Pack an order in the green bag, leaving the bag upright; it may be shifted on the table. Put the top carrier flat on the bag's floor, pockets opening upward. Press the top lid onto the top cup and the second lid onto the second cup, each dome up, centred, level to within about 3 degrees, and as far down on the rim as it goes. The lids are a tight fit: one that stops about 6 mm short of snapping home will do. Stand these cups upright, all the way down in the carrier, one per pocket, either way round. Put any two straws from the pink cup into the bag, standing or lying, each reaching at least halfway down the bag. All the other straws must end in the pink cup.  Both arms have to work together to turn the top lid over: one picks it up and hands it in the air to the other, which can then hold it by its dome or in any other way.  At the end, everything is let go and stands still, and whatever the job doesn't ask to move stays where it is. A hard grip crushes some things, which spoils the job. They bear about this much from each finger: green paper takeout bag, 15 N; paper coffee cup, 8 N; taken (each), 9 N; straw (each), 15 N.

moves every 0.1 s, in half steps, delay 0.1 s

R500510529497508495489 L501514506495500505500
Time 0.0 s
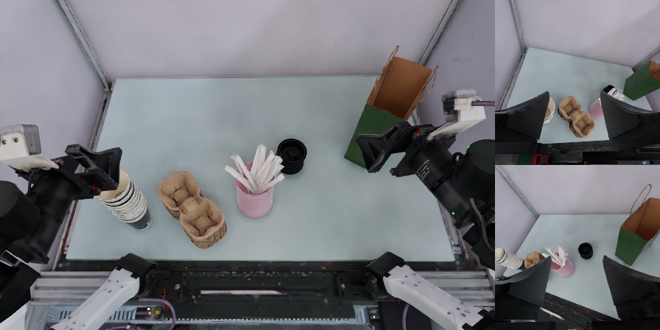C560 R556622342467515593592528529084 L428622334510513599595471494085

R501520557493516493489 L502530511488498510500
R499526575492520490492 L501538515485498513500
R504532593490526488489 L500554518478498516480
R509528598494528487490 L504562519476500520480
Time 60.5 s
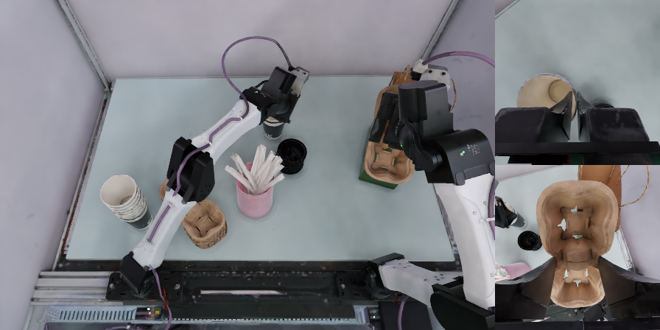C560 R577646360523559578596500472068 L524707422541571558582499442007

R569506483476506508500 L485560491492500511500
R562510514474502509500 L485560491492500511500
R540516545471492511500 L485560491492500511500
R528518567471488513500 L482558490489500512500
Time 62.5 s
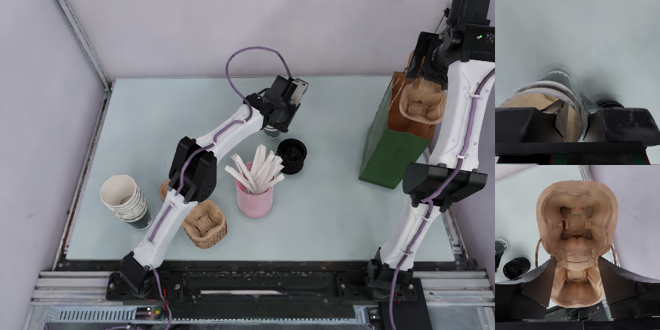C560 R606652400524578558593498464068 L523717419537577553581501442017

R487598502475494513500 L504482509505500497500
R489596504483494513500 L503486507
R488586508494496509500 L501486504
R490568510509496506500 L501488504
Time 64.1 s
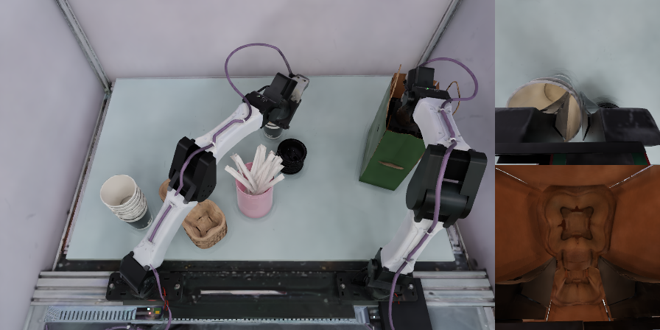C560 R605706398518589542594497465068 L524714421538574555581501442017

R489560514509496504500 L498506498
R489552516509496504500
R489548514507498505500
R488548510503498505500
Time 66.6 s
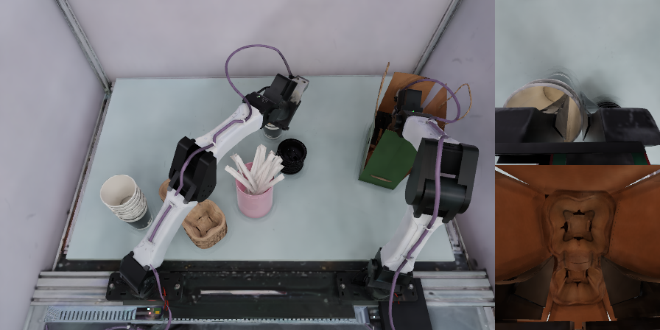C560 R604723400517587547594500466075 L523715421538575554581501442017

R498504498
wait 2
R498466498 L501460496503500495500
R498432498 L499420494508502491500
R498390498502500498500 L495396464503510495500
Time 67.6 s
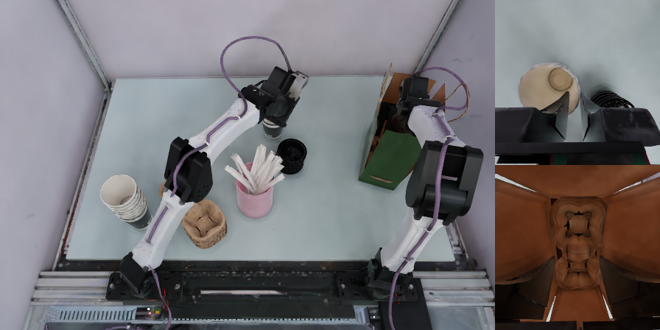C560 R604711400517587546594500465066 L520705417538576553580502440017

R494366489509498496500 L496480416482522511500
R497382493511498494500 L501494425482520511500
R496376491511498494500 L501504421482520511513
R493374484511498494500 L499506422482520511513
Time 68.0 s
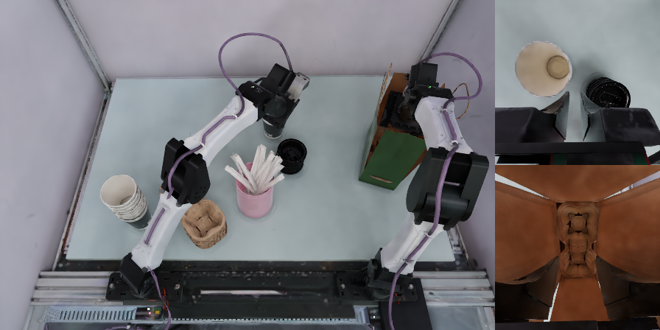C560 R604700400517587547594501465060 L519703410537581546576502435019

R494360487511498494500 L496512418479522512510
R496378489513498494500 L497502430482518507500
R494378478513498494500 L503488445489514502500
R492380470511500494500 L506478460494510499500
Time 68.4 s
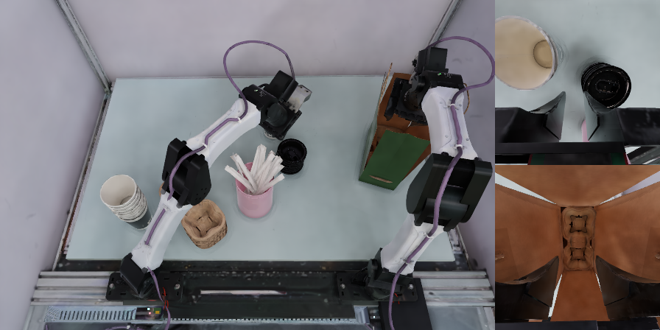C560 R603688400517585550594501466060 L517709404533587536572501430030

R492366470514500493500 L506468469497508495500
R492378476516500493500 L510466471499508496500
R489382461518500491500 L510464471499506494500
R487388444518500491500 L509466475499506494500
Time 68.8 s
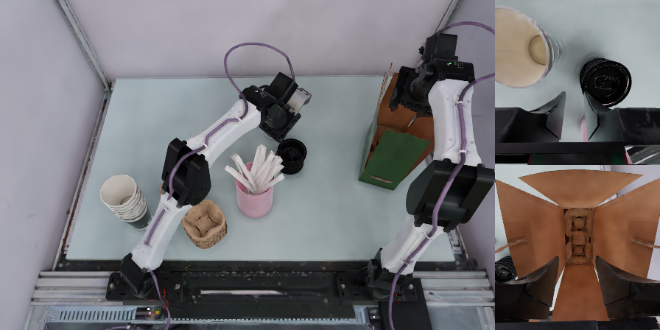C560 R602677399517583553594502466060 L517709402533588534570501429030

R484376436523500488500 L507478483499504496500
R490386449523500488500 L504494493
R487386442525500487500 L500512500
R486396436525502487500 L498516502
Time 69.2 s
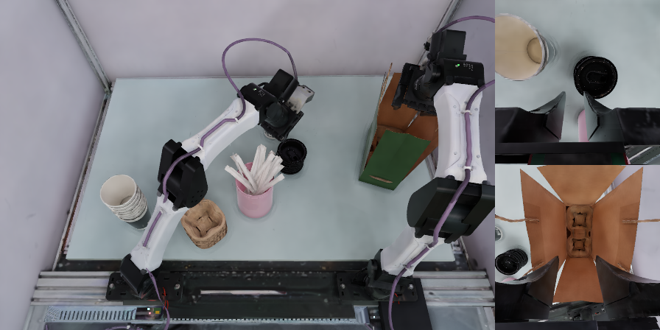C560 R600667393518580557594502467060 L518703399537587534569499427030

R484402427523502486500 L499514504
R487416432521502488500 L499514504
R491432433516504489500 L499514504
R494454440512504490500 L501512504
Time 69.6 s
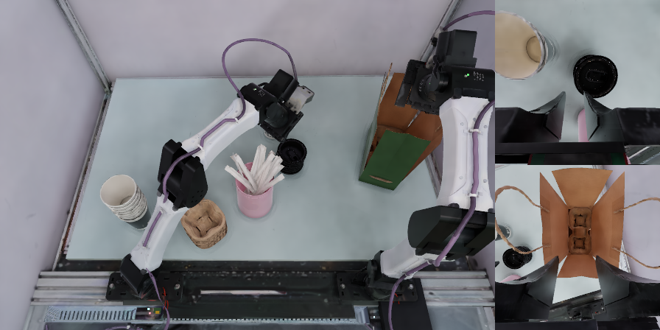C560 R597656386520574565595502468060 L518703399537587533569499427030

R493468442508504491500 L501512504
R492468447510504492500 L501512504
R495464452510504492500 L501512504
R498462457512504492500 L501508504
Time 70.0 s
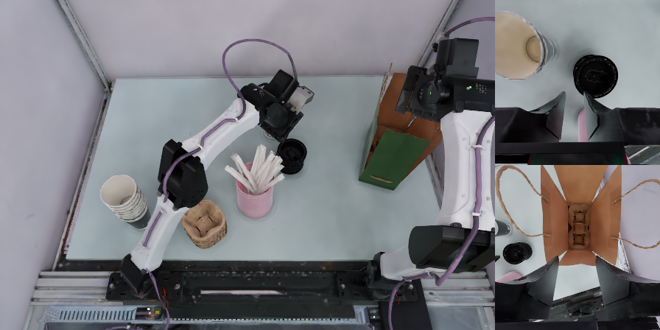C560 R595655380521572566595502468060 L518704399536587533569499427030

R500464461509504494500 L502504502
R499468463509504494500 L502496502
R499468465509502494500 L502494502
R499470463508502491500 L502494502
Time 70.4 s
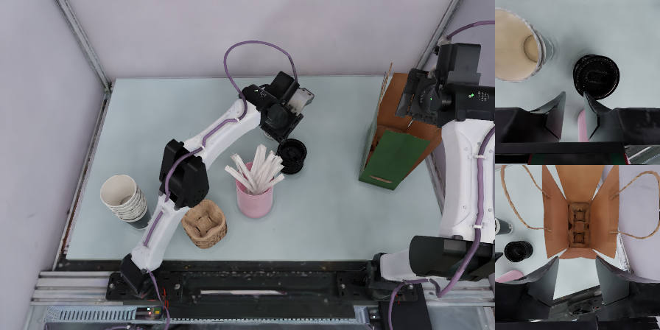C560 R594653377521571567594502467060 L518706399536588532569499427030

R502468468508502491500 L502494502
R503470474507502493500 L502494502
R504474478507504493500 L500496502
R506476481507504493500
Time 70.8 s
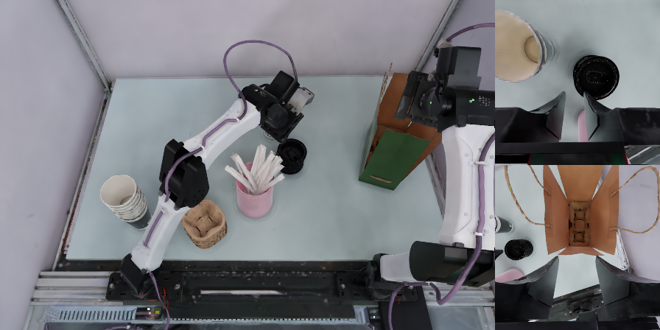C560 R593652375522571568595502468060 L518705399536587533569499427030

R506476481507504493500
R506472481507502493500
R505472483507502493500
R504480489505502495500
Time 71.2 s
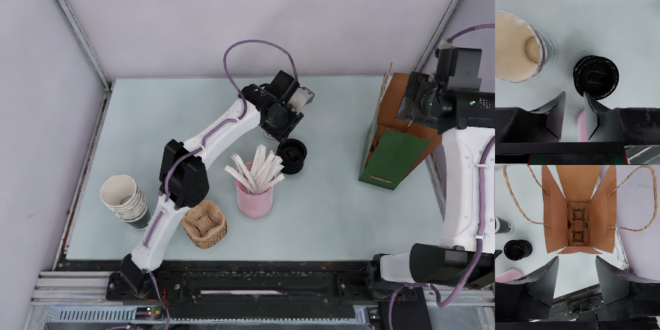C560 R593651374523569568594501467060 L518705399536587533569499427030

R503488496
R502494502
R501496504
R501496504
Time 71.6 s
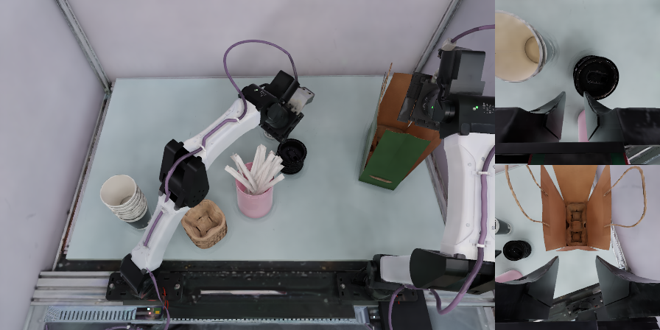C560 R594650372525568569594500466060 L518705399536587533569499427030

R499500504
R499504504
R499506504
R499504504
